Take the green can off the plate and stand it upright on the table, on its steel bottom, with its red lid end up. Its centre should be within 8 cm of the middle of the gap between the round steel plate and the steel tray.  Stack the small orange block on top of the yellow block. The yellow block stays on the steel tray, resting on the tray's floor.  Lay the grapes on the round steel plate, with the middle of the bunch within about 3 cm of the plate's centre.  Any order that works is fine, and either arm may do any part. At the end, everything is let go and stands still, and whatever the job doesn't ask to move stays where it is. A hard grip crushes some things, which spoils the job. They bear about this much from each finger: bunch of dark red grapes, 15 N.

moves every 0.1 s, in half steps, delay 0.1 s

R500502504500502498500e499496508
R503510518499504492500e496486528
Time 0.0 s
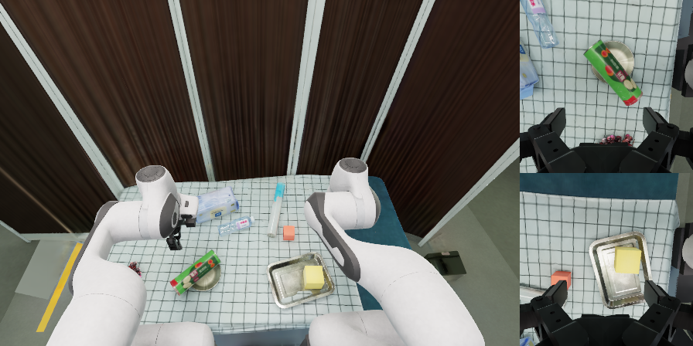C550 R557712362501600498504498400085e562624246 L430711356500600500505500400085e437625238

R501522538495508484500e491474561
R499540564494512473500e485460605
R491562590491514463500e479448653
R475588612489512459500e474446699
R453612627489510461500e469454732
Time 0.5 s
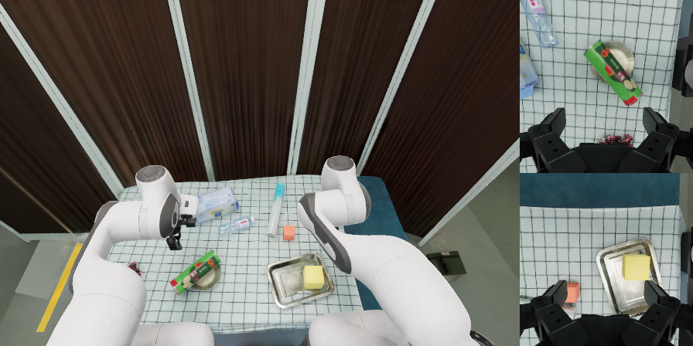C550 R557716370515599499496499400085e560622258 L430711356500600500505500400085e437625238

R431636633491508463500e467472752
R411656629494504469500e465496758
R394670616496502476500e465520752
R384676597497500484500e465542734
R381668577499500490500e467556708
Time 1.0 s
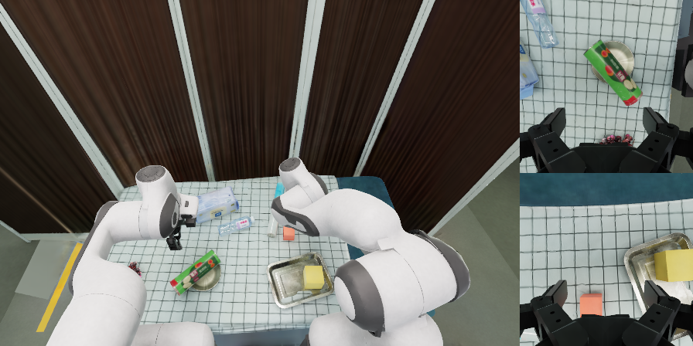C550 R542742389533594497492499400085e555619293 L430711356500600500505500400085e437625238

R389652557e472562674
R406624540500500500500e477558637
R435588529e486546593
R468550523e493528556
R488522519
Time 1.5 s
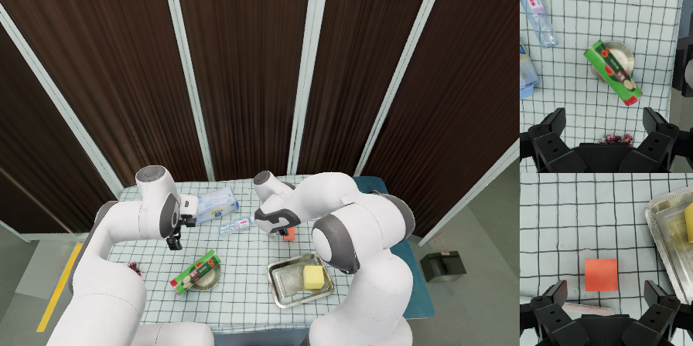C550 R526764395533594496492498400085e550627317 L430711356500600500505500400085e437625238

R497508514
R499504510
R501506508
R502506506
R502508504
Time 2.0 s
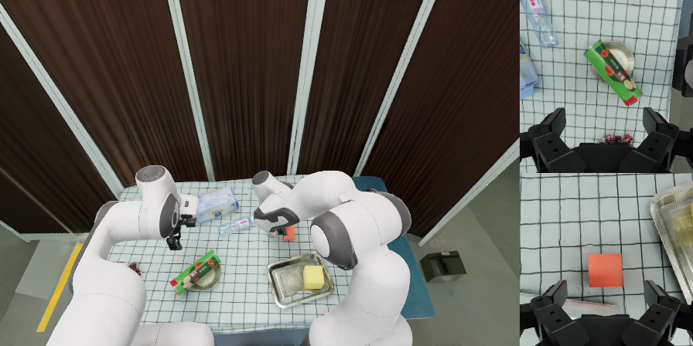C550 R525764396534594497493499400085e550628320 L430711356500600500505500400085e437625238

R500508502
R498508502
R498506502
R498504502
hold
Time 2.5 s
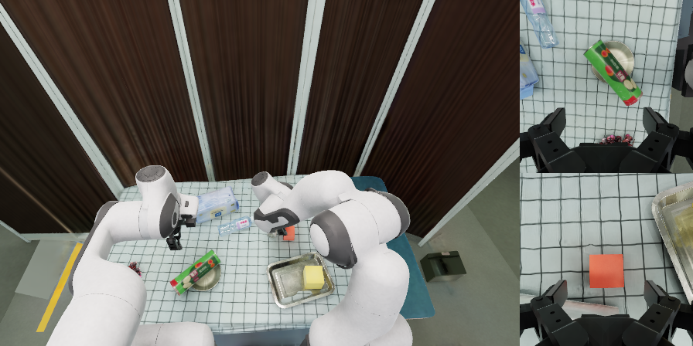C550 R525765397534594497493499400085e550628320 L430711356500600500505500400085e437625238

hold
hold
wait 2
R510526497
R520554496500498500500
R520558496
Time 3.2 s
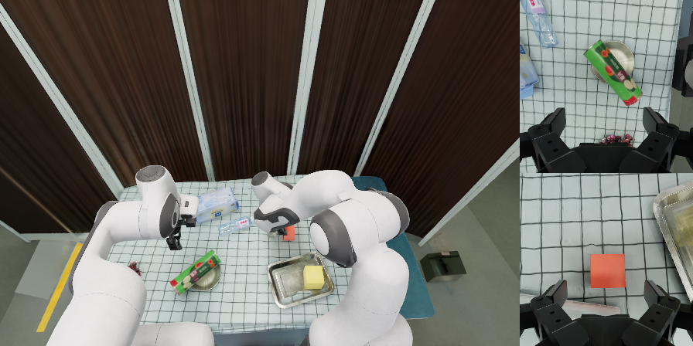C550 R526766397535594498493500400085e550629322 L430711356500600500505500400085e437625238

R527578492500498502500
R531586491500496502500
R525568490
R519548488
R511526491
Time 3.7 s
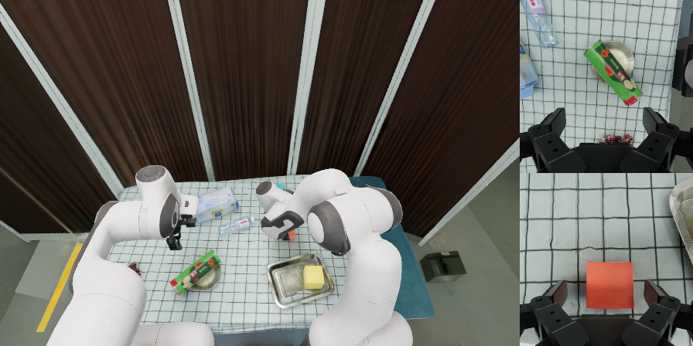C550 R530780397534594497495499400085e551634329 L430711356500600500505500400085e437625238

R506508495
R506500497
R506498497
R506498497
R506498497502500500460
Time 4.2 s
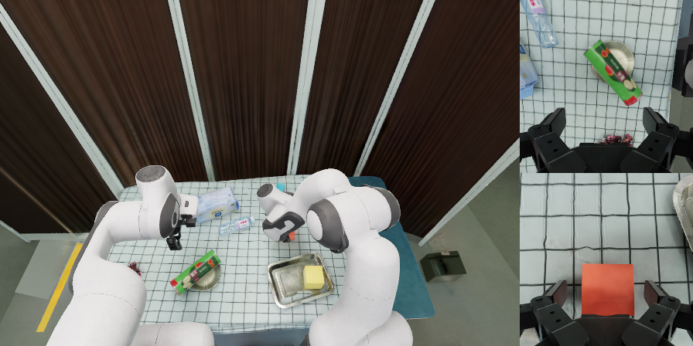C550 R530781396534594497495499400085e551635330 L430711356500600500505500400085e437625238

R506498497502500500460
R506498495502500500460
R504498494502500500476
R500496494500500498491
R500494494
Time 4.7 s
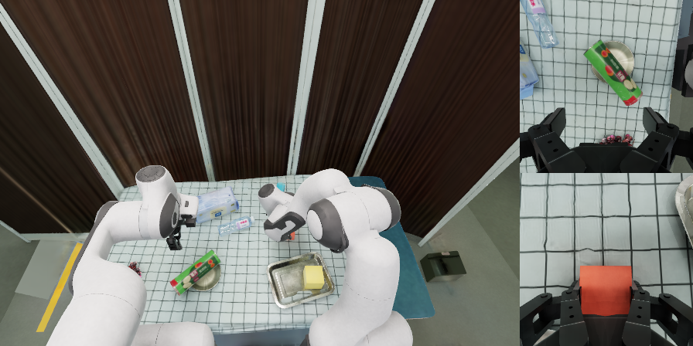C550 R531782397533594498495500400043e551635330 L430711356500600500505500400085e437625238

R498492494
R500492496
R500492496
R502492496
R504494498
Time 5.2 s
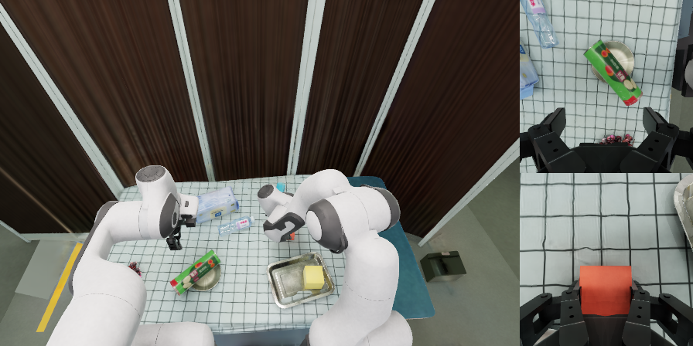C550 R530781396534594498495500400043e550634330 L430711356500600500505500400085e437625238

R504494498
R492466501
R478438500
R473408492
R468388479
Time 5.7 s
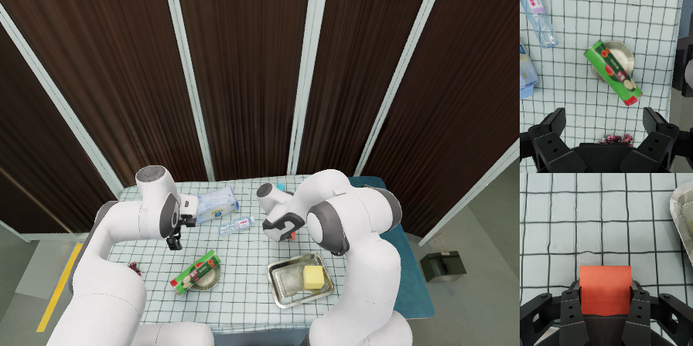C550 R530775397536593499495501400043e550632325 L430711356500600500505500400085e437625238

R484386455
R502392432496498506500
R509430439496498506500
R510462455496500506500
R504488474496500506500
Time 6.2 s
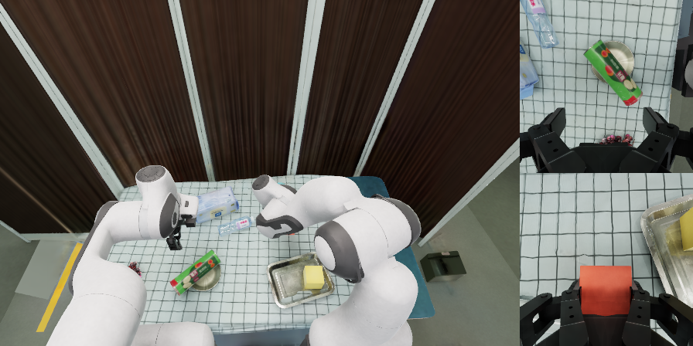C550 R529757390537593501495503400043e551624311 L430711356500600500505500400085e437625238

R497504486493500507500
R493510493493500507500
R490510497493500507500
R492508501495500508500
R492506503496500506500
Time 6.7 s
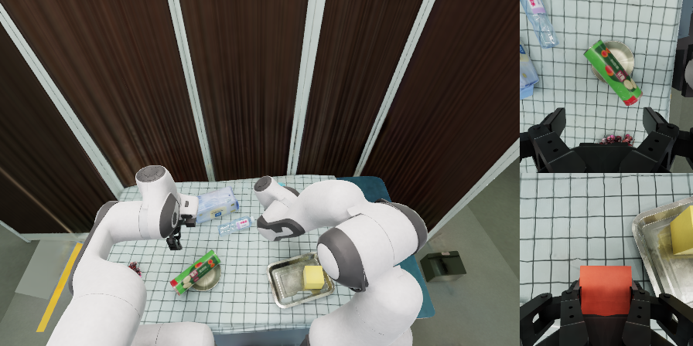C550 R530757387536593499495501400043e551622308 L430711356500600500505500400085e437625238

R494506505
R494506505
R493504507
R494504505
R496504506
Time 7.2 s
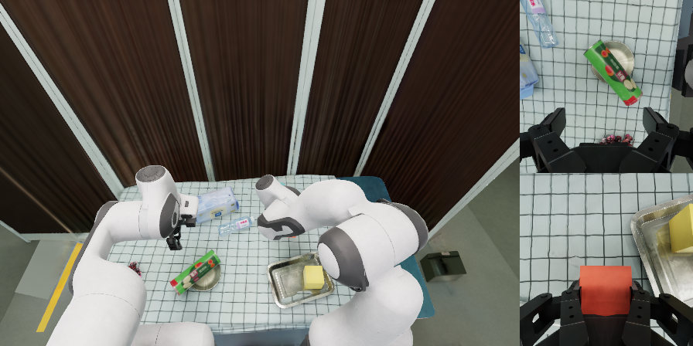C550 R529757387534594498495500400043e551622308 L430711356500600500505500400085e437625238

R498504506
R498504504
R500502502
hold
hold
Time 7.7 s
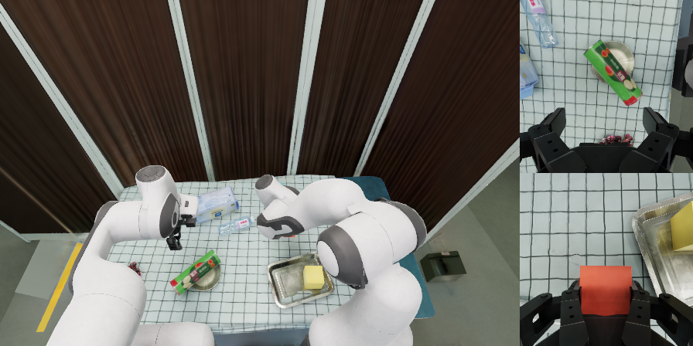C550 R529758388534594498495499400043e552623309 L430711356500600500505500400085e437625238

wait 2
R509496493502506500500e501496492
R526494474502526500500e506492478
R553490446504554500500e510484455
R579484412504584498500e516476427
R601476376506610498500e519468395
R605466348506628497500e519464363
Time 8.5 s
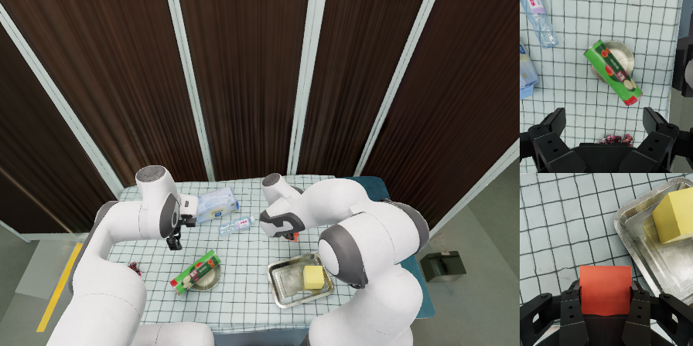C550 R536759381529595485461497408043e553622305 L430711356500600500505500400085e437625238

R596462331506638495500e517466341
R583464326505640492500e514472333
R564470333503636492500e508480334
R547478349503622492500e505488346
R530484374500600494500e501496364
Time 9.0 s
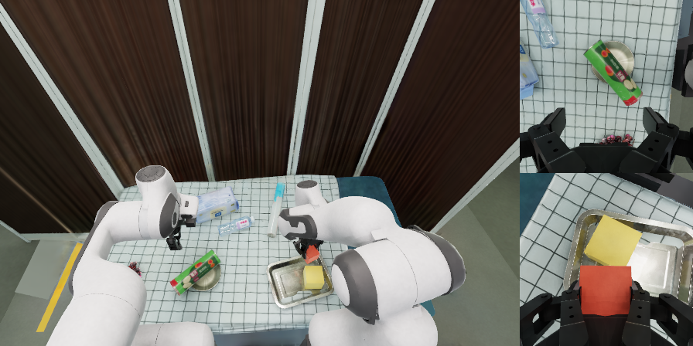C550 R548756355508594466404497471043e556618289 L430711356500600500505500400085e437625238

R520488407502572494500e499500392
R511490439502542494500e496502421
R507490462502522494500
R506492476502512496500
R506492480502508496500
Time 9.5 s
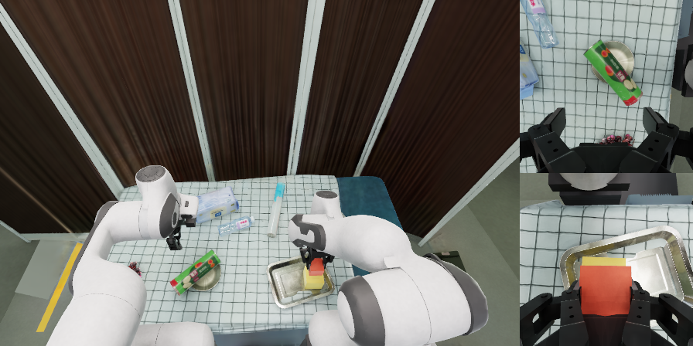C550 R550755346499594465400499499043e556617278 L430711356500600500505500400085e437625238

R506492480502506496500
R506492480502504496500
R505492482
R505494486
R503494490
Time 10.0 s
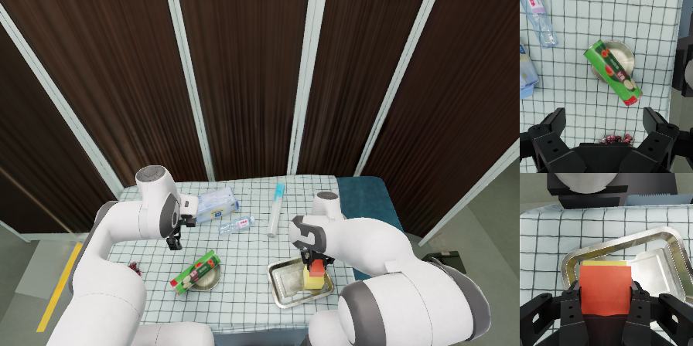C550 R551755344499594465400500501043e556617275 L430711356500600500505500400085e437625238

R500498496
hold
R496502502
R496502504
R496504504
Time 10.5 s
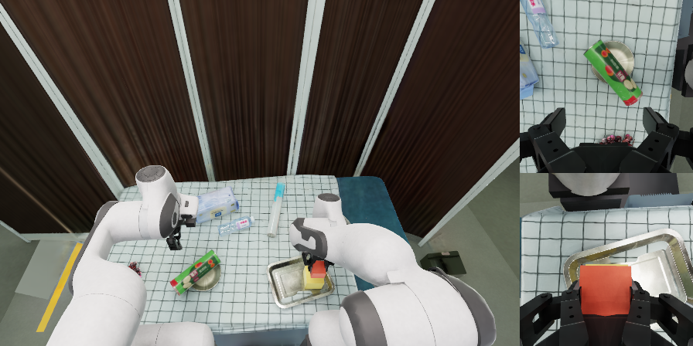C550 R551754343500594466400500501043e555617272 L430711356500600500505500400085e437625238

R496504504
R496504504
R496502504
R498502504
R498502504
R498502504
R498502504
R498502504
R498502504
R498502504
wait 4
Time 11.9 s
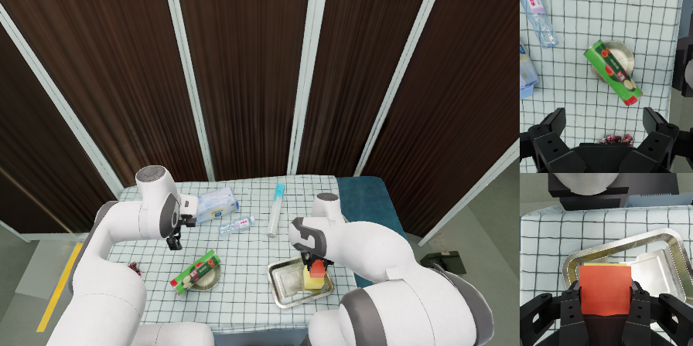C550 R550754343500594466400500501043e556617274 L430711356500600500505500400085e437625238

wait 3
R502526498 L489522493497488494500
R502552498 L479544486491476489500
R502554498 L467568481487464483500
R502552496 L466586477484458479500
R502534494 L466594479482454474500
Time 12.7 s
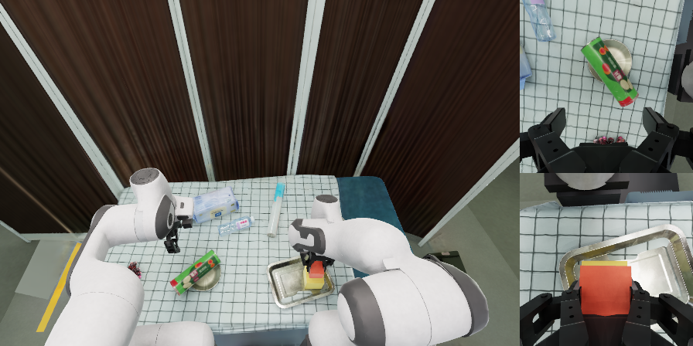C550 R550760344499594465400500501043e556617278 L425716354505600497517496402085e437625240

R504520496 L467596481482452474500
R504508498502500498540 L467596483482452474500
R504502500504500498540 L467594483482452476500
R506502502504500498540 L467592483482452476500
R506502502504500498527 L469592483482452476500
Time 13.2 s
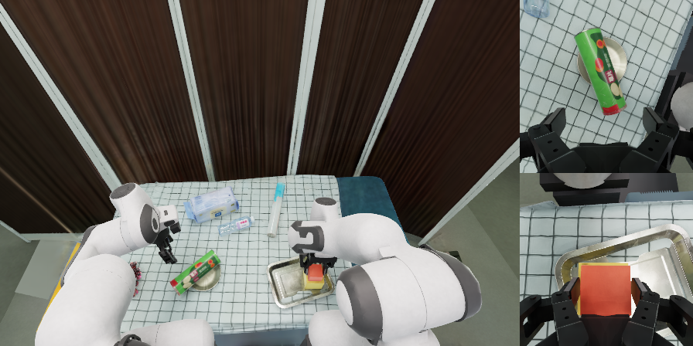C550 R550762343499594465400500502070e556617282 L418731349520597491542483411085e436621250

R505474510502500500515 L473594484484454477500
R507446517 L477598484484456479500
R506432521 L483588485485464483500
R510408523 L497592486487472487500
R514398521 L509590489491480491500
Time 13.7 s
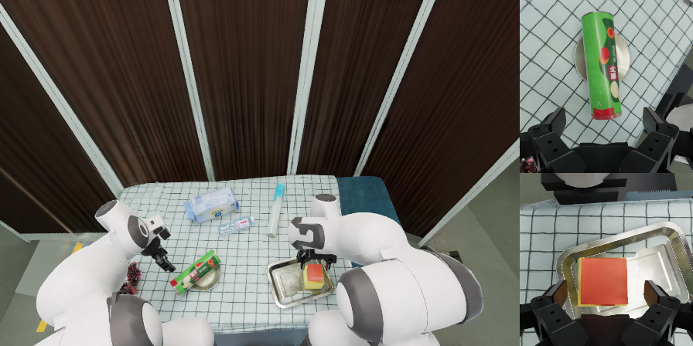C550 R549757346498593464400499502085e556617280 L413746346534593490559470425085e433618263

R517400515 L515588489493484491500
R517422507 L515568491495490494500
R520432502 L510546495496494496500
R522442496 L508526499
R523448494 L508514503
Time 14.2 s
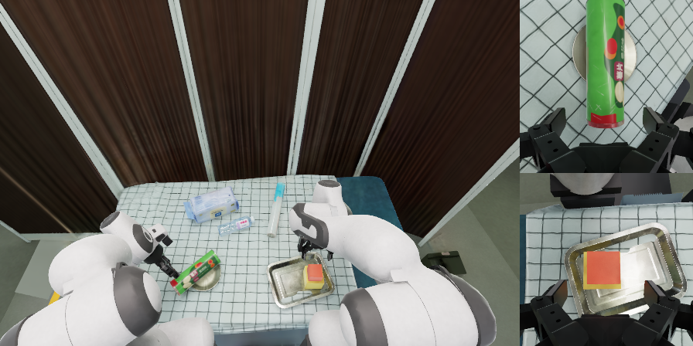C550 R549744350498594465400499503085e556617272 L414756344536592489564466431085e430617272

R524450496 L508508503
R524454496 L508508503
R525458494 L508508503
R527460494500494496500 L506508500
R527462494500494496500 L504508498
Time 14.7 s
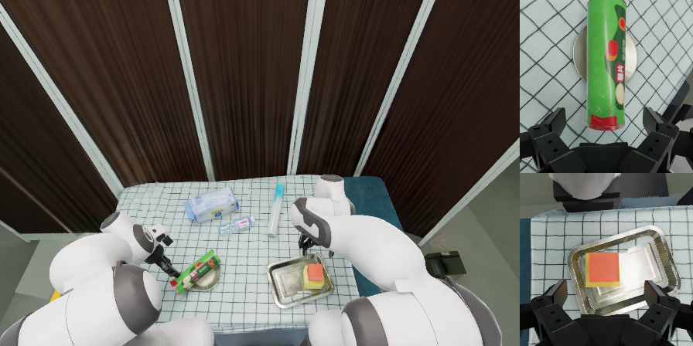C550 R550739350497594465400498504085e556618269 L415756345537592490564466431085e430617273

R527462494500494496500 L502508498
R529466492500494496500 L500506498
R529470492502494496500
R529476490502494496500
R527480490500494496500
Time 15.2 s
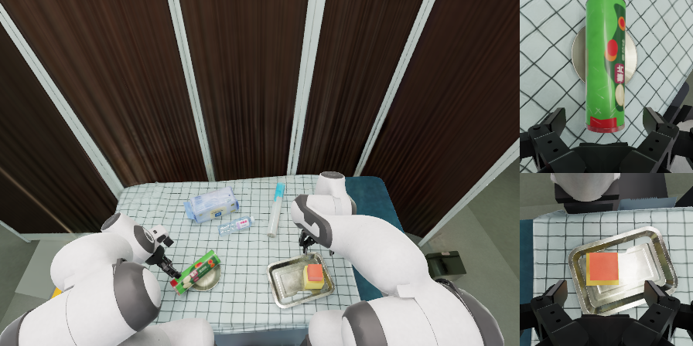C550 R550737351497594466400498504085e556618268 L415757344538592489564466431085e429617273

R527482488500494496500
R527482488500494496500
R523484492
R517488493
R508494497
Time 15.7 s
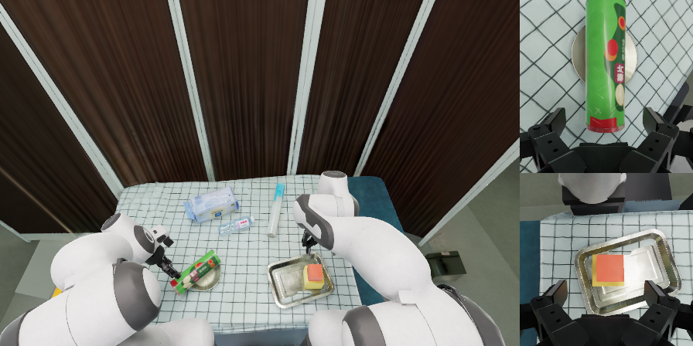C550 R553734350499594466400500502085e555618266 L415757344538592489564466431085e429617274

hold
R498506496
R498508496
R498506498
R498504500
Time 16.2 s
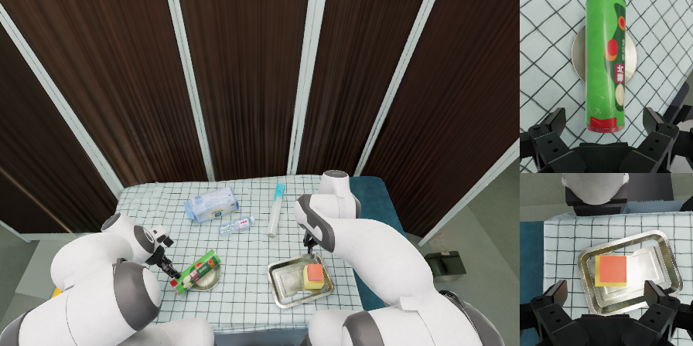C550 R553734349499594466400500501085e555619264 L415757344538592489564466431085e429617274

R498502502
R498502504
R498502504
R498502504
R498502504
R498502504
R498502504
R498502502
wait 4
L512526495
L523552492
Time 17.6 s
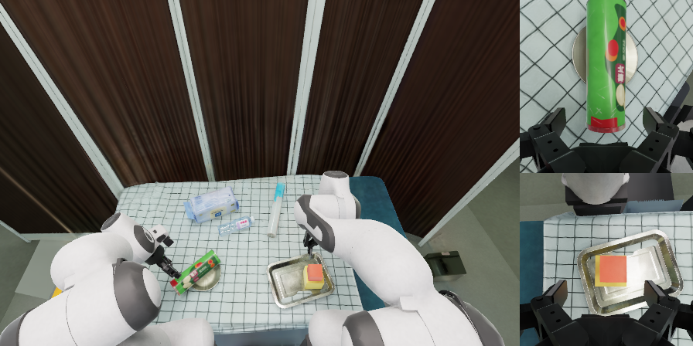C550 R553734349499594466400500501085e555619264 L415757345538592490564466431085e429617275

L529574488
L525570484
L522572482494504502500
L517564485494504502500
L515558489
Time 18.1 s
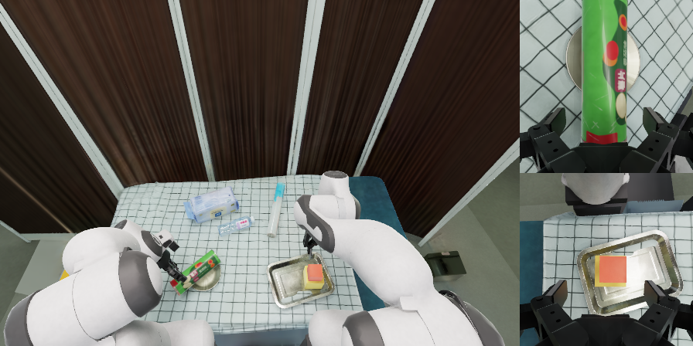C550 R553734349500594466400500501085e555619264 L420766344539592491563466431085e429618281

L513554489
L513548489
L511542489
L511538491
L509534491
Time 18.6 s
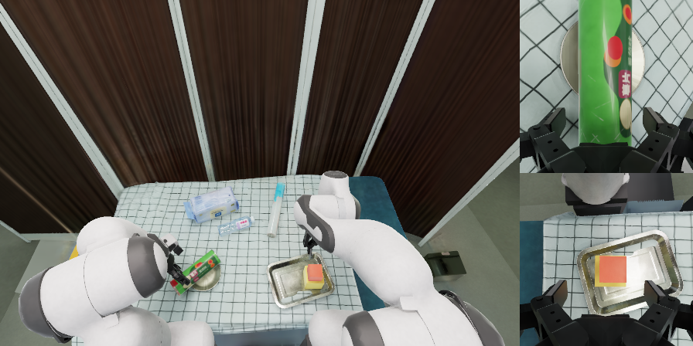C550 R553734349500594466400500501085e555619264 L422772343539591490563465431085e428619289

L509530491
L507530491
L507528491
L505524490498502504494
L505522492498502504494
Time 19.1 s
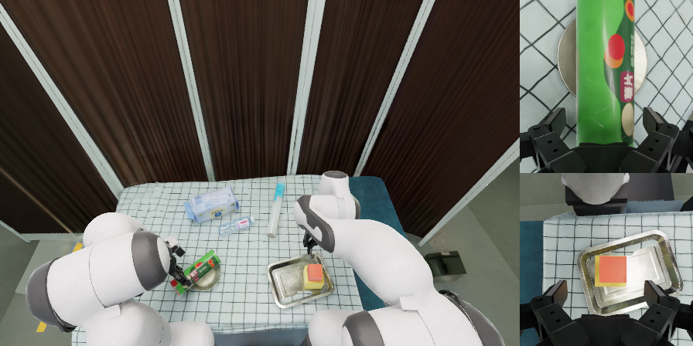C550 R553734349500594466400500501085e555619264 L423775343539591490563465431085e428619292

L505518492498502504494
L503516492
L503516492
L503516492
L503514492
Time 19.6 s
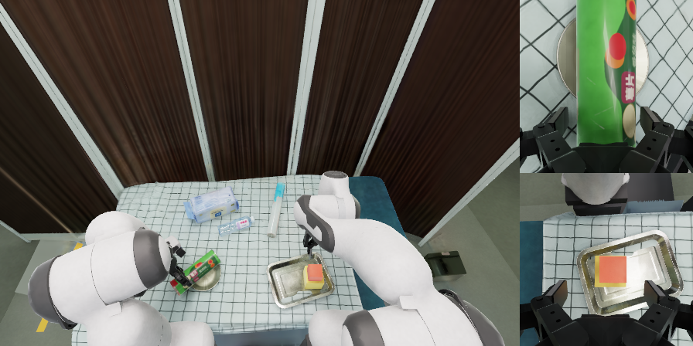C550 R553734349500594466400500501085e555619264 L423776343538592490563466430079e428620293

L503510492
L500506496
hold
L500498502502500498466
L500496502502500498466
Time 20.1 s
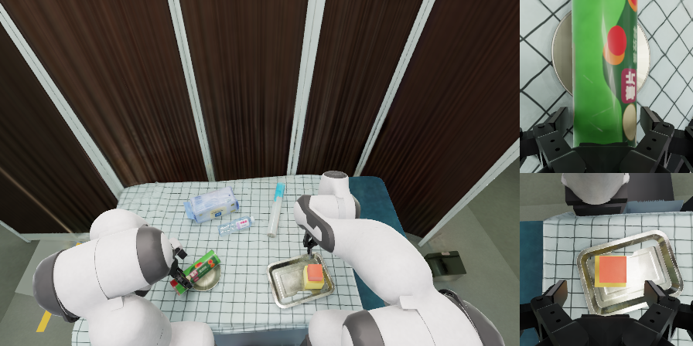C550 R553734349500594466400500501085e555619264 L423777342538592489563466430079e429620295

L500496502500500500466
L500496502500498500481
L500496500500498500481
L500496500500498500481
hold
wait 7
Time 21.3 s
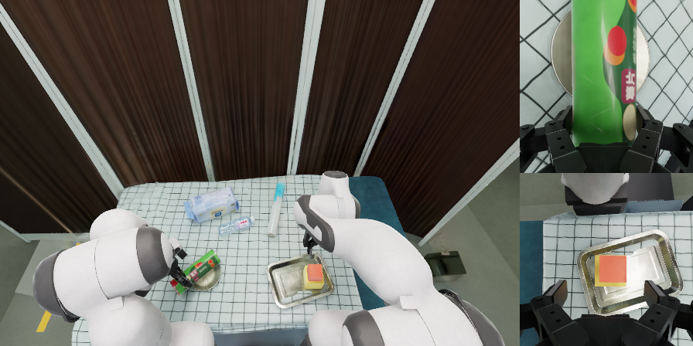C550 R553734349500594466400500501085e555619264 L423777342538592489563466431064e429620295

hold
hold
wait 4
L510460501496496504490
L522422502487490509490
L540406505478484518490
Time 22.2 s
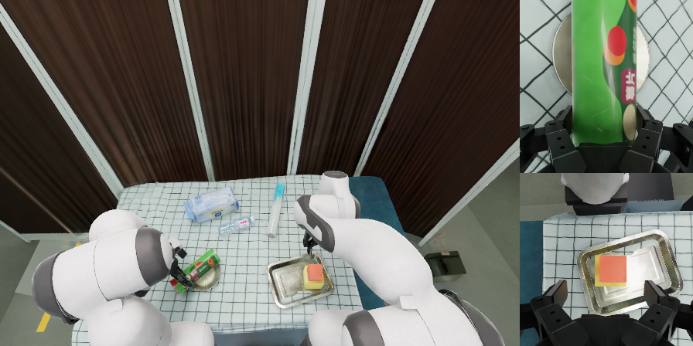C550 R553734349500594466400500501085e555619264 L424775342536592486566464434064e429619291

L553402508476478522490
L562414507472476528490
L564430501467474529490
L560444501463474529490
L556448507462474527490
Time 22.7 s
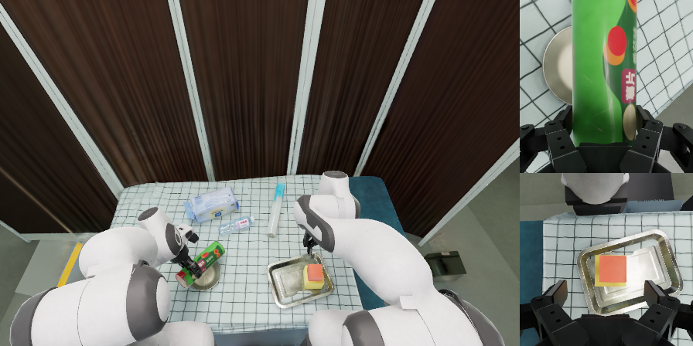C550 R553734349500594466400500501085e555619264 L435759343526594476582466454064e433617275

L555452515460476527490
L555454519458476525490
L554458521456476524490
L554466523452476522490
L554476525450478520490
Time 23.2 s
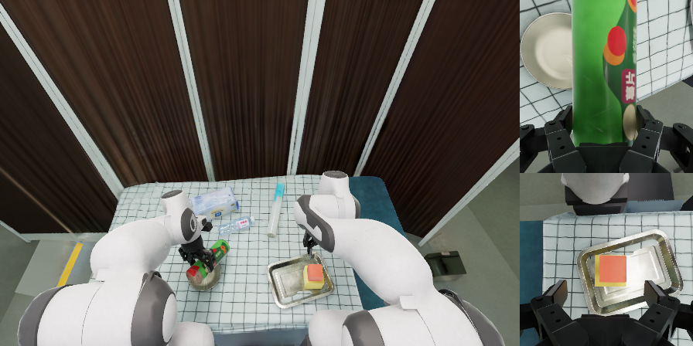C550 R553734349500594466400500501085e555619264 L446748343519589459593470479064e436617276

L556484527448478518490
L560492529447478516490
L566494530445476514490
L570498530445474510490
L576498530445472506490
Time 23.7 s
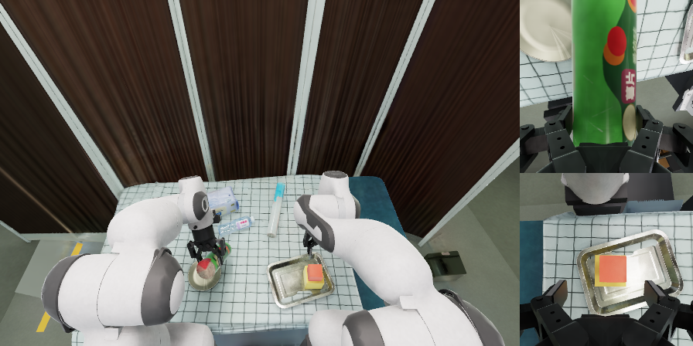C550 R553734349500594466400500501085e555619264 L455742344518577439598479503064e437619289

L580502531446472502490
L580504531446470500490
L580508531444470497490
L580510529444470497490
L580514529444472495490
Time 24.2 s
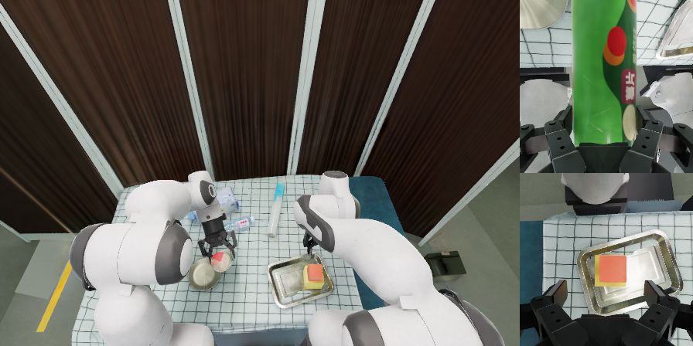C550 R553734349500594466400500501085e555619264 L467740346532555423594487530064e437625308

L580516529444472493490
L578520528445472491490
L572522528449474492490
L556522527458480493490
L542528526468486493490
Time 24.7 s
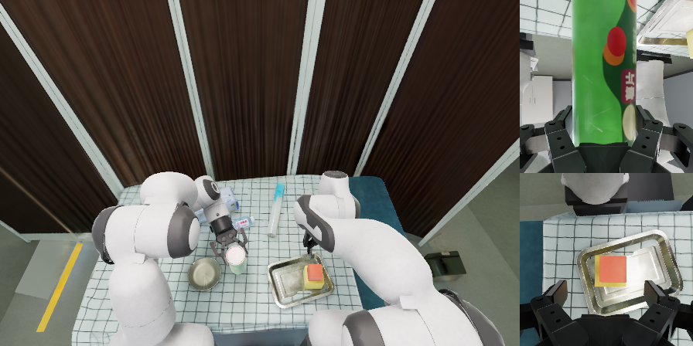C550 R553734349500594466400500501085e555619264 L478741347545534418588496547064e437631320

L530532523476490494490
L524530520481492492490
L523528518485492493490
L521528518485492493490
L521528518487494493490
